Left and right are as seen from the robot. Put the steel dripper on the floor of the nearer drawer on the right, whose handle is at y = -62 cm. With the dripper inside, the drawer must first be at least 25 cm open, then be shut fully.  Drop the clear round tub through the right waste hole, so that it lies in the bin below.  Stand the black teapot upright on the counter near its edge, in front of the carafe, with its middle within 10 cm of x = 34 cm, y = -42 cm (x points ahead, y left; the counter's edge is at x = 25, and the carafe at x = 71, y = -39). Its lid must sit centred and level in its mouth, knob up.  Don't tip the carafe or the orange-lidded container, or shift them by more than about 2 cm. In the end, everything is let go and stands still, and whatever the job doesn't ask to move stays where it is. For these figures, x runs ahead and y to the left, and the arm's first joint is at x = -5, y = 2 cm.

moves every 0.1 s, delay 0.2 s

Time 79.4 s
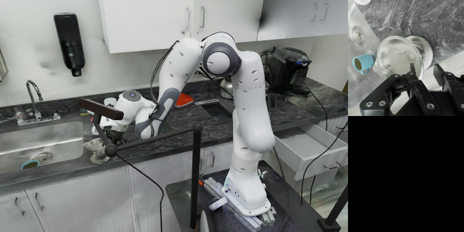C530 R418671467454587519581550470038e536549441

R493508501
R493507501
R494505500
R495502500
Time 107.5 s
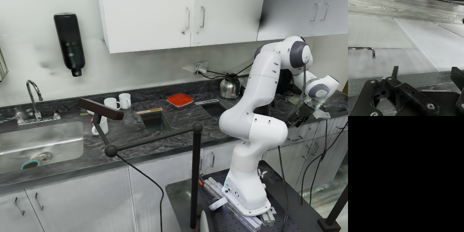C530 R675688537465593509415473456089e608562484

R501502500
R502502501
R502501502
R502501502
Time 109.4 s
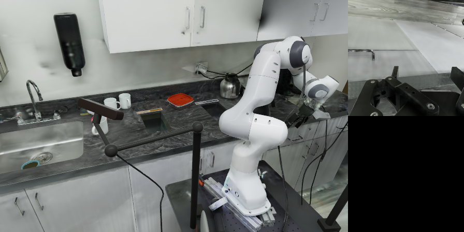C530 R675688536466594509414473456089e608562484

done
